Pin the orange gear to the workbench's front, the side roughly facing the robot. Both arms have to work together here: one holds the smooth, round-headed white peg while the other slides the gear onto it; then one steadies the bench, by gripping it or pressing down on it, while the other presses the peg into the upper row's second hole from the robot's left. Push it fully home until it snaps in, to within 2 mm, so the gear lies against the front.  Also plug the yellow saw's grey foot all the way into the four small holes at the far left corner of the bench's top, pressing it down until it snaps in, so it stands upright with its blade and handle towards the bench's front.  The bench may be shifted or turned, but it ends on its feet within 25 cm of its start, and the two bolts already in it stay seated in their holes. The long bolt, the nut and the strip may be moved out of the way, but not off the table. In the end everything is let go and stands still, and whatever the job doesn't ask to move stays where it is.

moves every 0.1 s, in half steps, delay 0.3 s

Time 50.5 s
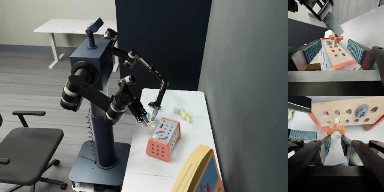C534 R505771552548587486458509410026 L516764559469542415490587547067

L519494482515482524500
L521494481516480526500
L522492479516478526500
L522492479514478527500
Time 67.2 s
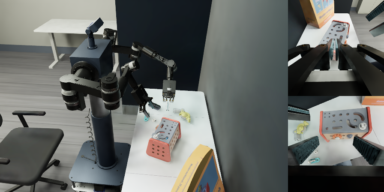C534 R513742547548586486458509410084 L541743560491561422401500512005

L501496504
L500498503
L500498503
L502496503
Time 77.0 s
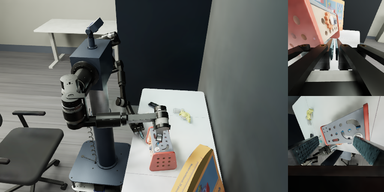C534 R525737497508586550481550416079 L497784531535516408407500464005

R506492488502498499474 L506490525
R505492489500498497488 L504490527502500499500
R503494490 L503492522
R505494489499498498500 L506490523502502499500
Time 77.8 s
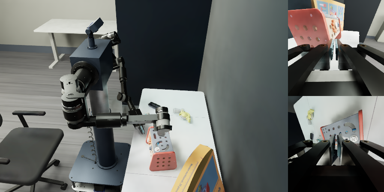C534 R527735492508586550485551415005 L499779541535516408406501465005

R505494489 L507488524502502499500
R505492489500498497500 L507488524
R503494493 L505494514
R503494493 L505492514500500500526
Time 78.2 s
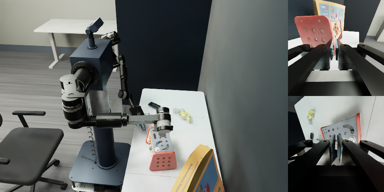C534 R528734490508586550487551415005 L500776546534516408406502465005

R504494492 L507488520500500500526
R505494489499498498500 L509488523502502499518
R505492489500496497500 L509486523
R505492489 L511486522
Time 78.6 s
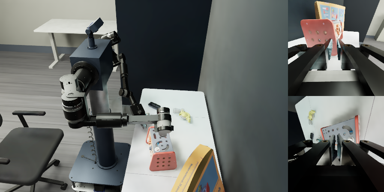C534 R529732488508586550488551415005 L501774550534516407406502466020

R505492489 L509488523
R505492489499498498500 L510486525500500497500
R504496495 L506492515
R504496495 L506492513500502500523
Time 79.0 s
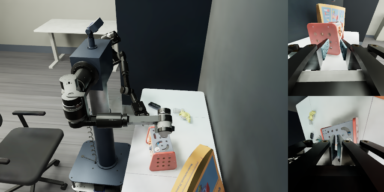C534 R530731485509586551490551415005 L503771555533517407406503467029

R505494489502498499500 L509486516500502500523
R506492488 L511486522502500499516
R505492489499498498500 L511486522502500499500
R505492489 L511486522
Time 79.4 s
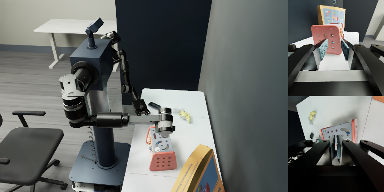C534 R531730484509586551492551415005 L505769559533517407405503468042

R505492489500498497500 L511486522
R506492491 L509486520502502499500
R505492489502498499500 L511486519
R505492489 L513484518
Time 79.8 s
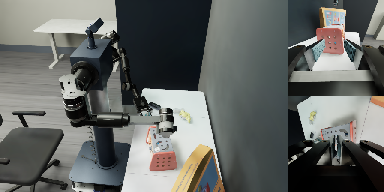C534 R532728482509586551494551414005 L507766563533517407405504468051

R505492489499498498500 L511484519
R505492489 L512484521500502497500
R506492488500498497500 L514484520
R506492488 L513484518
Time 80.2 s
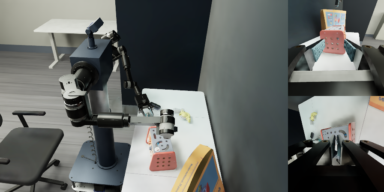C534 R533726479509585551496552415005 L509763567532518407405505469051

R504494492500498500500 L510486515
R504494492499496498500 L512486516
R505492489 L514484517502502499500
R505492489500498497500 L514482517
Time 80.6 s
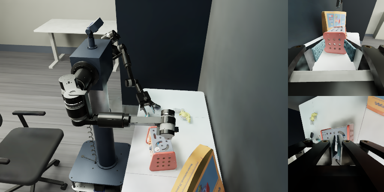C534 R534725477510585551498552414005 L512760571531518407405506469051

R506492488 L514484517
R506492488 L514484517502502499500
R505492489500498497500 L514482517
R504494492 L511486512
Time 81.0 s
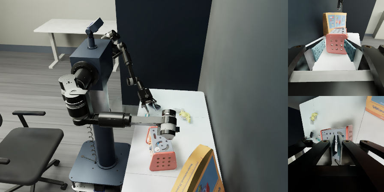C534 R535723474510585551500551414005 L515756575530518406405506470051

R503492490500498500500 L513486511
R504492488 L515482511502500499500
R506492488500498497500 L516482513
R506492488 L516482513500502497500
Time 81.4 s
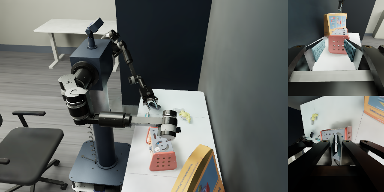C534 R536722472510585552502552414005 L517753578530519406404507471051

R505492489499498498500 L515484511
R504492492 L513486511
R504494492502498499500 L513486511
R504494492 L513488508502500499500
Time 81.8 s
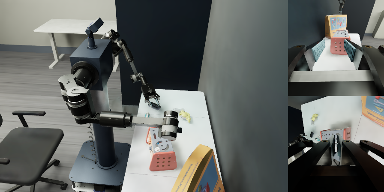C534 R537720470511585552504552414005 L521749580529519406404508472051

R503494493 L511488505
R504496495499498498500 L511490505
R504496495 L509492506
R502496496 L508490504502502499500
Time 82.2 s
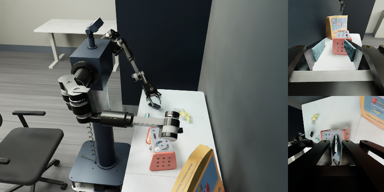C534 R538719468511585552505552415005 L523746582529519406404509472051

R501496494 L507492503
R501496494500498500500 L507494503
R502498496 L507494503
R503498498 L505494504
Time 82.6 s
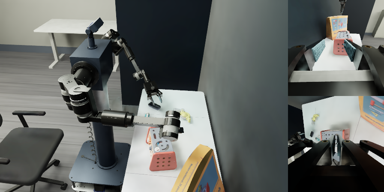C534 R538718467511585552507552415005 L525744583528520406404509473051

R503498498 L504494502
R500498497500500497500 L504496502
R500498497 L504496502
R500498497 L504496502
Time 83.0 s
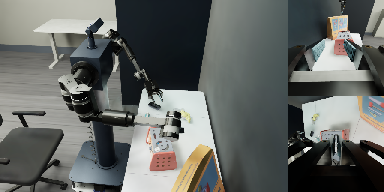C534 R539718466510585552507552415005 L526743583528520406404510473051

R502498499 L503496500
R500498497 L503496500
R500498497 L504496502
R502498499 L504496502
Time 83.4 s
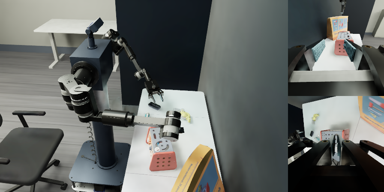C534 R538717466511585552508552415005 L527742584528520406404510473051

R503498498500498500500 L503498500
L503498500500502500500
R502498499 L503496500
L503496500
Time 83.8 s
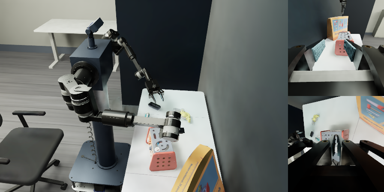C534 R539717465511585552508552415005 L528741584528520406404510473051

R500498497 L504496502
L501498502
L500500500
hold
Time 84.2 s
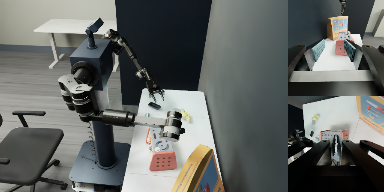C534 R539717465511584552509552415005 L529741584528520406404510474051

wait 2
R507524503502498499500
R523588511500496497500
R531662520500496497500
R522712524500496497500
R503730522
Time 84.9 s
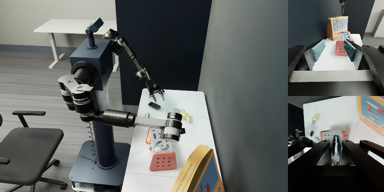C534 R541720465511584553511552415005 L529741584528520406404510474051

R487700516500500500500
R480632514
R486552505
R497510500
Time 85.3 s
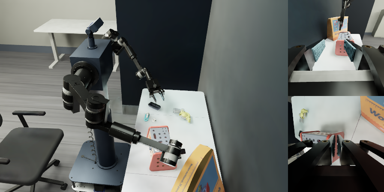C534 R545763469512584553514551415005 L529741584528520406404510474051

hold
hold
hold
R499500513498498501500
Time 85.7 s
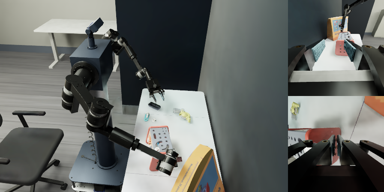C534 R542775470512584553514551415005 L529741584528520406404510474051

R499500526
R498500528
R497500520
R501500519
R505500524
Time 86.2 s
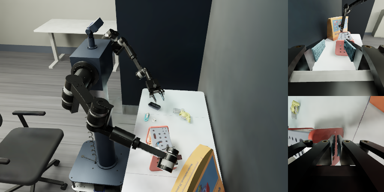C534 R542775474511584553515551415005 L529741584528520406404510474051

R505500528
R505500528
R505500528
R504500529
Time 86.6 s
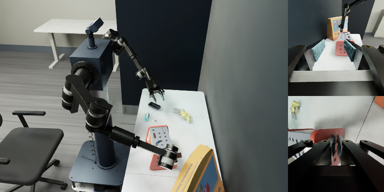C534 R543775477511585552514551415005 L529741584528520406404510474051

R504500529
R504500527
R507472503498502504500
R507444478499504508500
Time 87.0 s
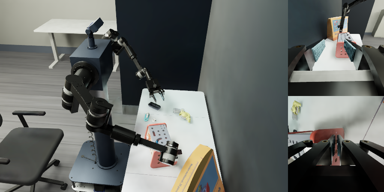C534 R544775483511585552514550415005 L529741584528520406404510474051

R503428480499506508500
R499420491498508511500
R487418509498506511535
R479416525500506510535
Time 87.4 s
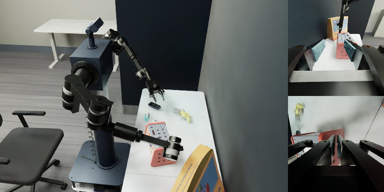C534 R545768483509585551510551414005 L529741584528520406404510474051

R475434527499504508540
R474454529499504506536
R474458529499504506525
R474460529499502506512
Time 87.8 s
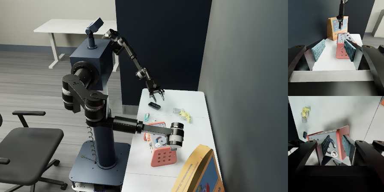C534 R541751487504586551502551414039 L529741584528520406404510474051

R470462531500502503516
R465462534501504504515
R464462535499504506512
R462464537499502506500
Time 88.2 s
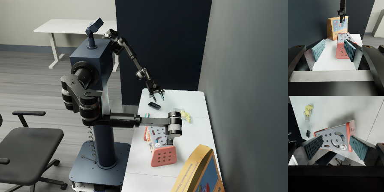C534 R535742494502587550497550413070 L529741584528520406404510474051

R479480519
R497494502
hold
hold
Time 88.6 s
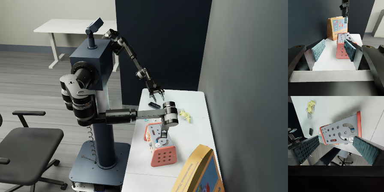C534 R528734501499587550493550413083 L529741584528520406404510474051

hold
L508502501502498499500
L532510507503492500500
L561522513505486504500
L588534521510480507500
L610544527514474510500
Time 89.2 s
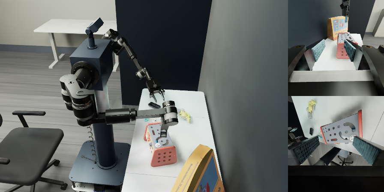C534 R528734501499587550493550413083 L531741585529521407404510473051

L626550536515468511500
L634556544515466514500
L634562554516464518500
L631564564519460521500
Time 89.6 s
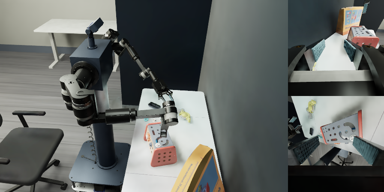C534 R528734501499587550493550413083 L551750591543530415410508457051

L619566570522460524500
L600562569520462528500
L579558567518462532500
L557556567517462534500
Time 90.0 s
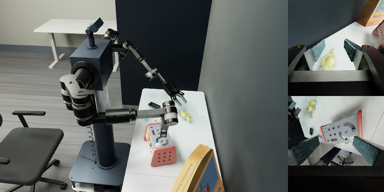C534 R528734501499587550493550413083 L580764604559548436425504434051

L530548557518466536500
L507538544517470537500
L484530533515472538500
L466518522512476538500
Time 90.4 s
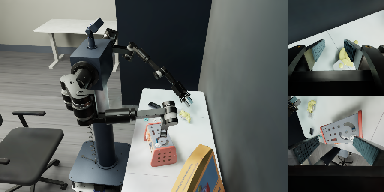C534 R528734501499587550493550413083 L596776620560571462447499415051

L454506511511480536500
L444498501508484536500
L437492494506488533500
L437486491506490530500
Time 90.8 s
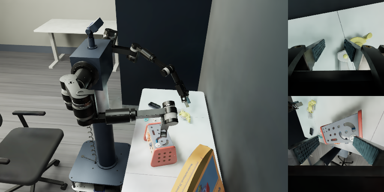C534 R528734501499587550493550413083 L592782627542589482466496406051

L443482489506492525500
L452484488504496519500
L464486491500496514500
L481492494500498507500
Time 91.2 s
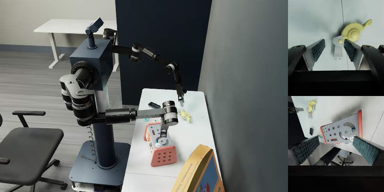C534 R528734501499587550493550413083 L579780627521597490476495403051

L493496497
hold
hold
hold
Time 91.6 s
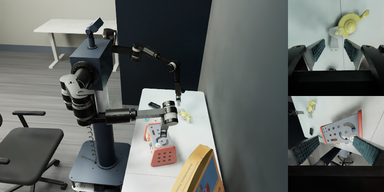C534 R528734501499587550493550413083 L573778625513599491479494402051

hold
L502526499
L503580498
L496618498
L490598500
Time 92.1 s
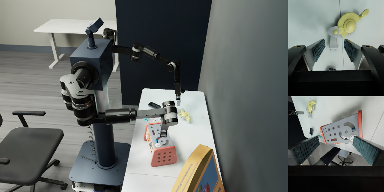C534 R528734501499587550493550413083 L573779625513599491479494402051

L493544500
L499506498
hold
hold
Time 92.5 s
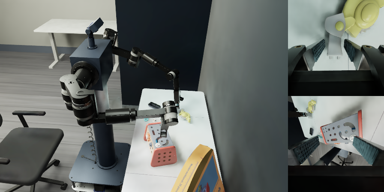C534 R528734501499587550493550413083 L572798625512599491479494402051

hold
hold
L503500500501502502500
L504500502
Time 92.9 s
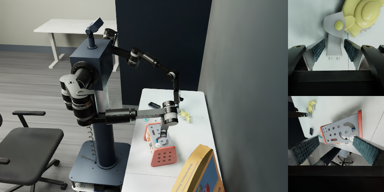C534 R528734501499587550493550413083 L571798625512599491479494402051

L502500499498502501471
L500500500498502501471
L501500502500500500481
L501500502500500500489
L501500502500500500489
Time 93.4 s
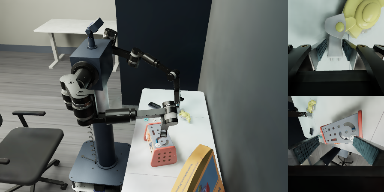C534 R528734501499587550493550413083 L572798625512599491478494403038

L500500500500500500489
L500462500
L500424500
L501410502
L504410502
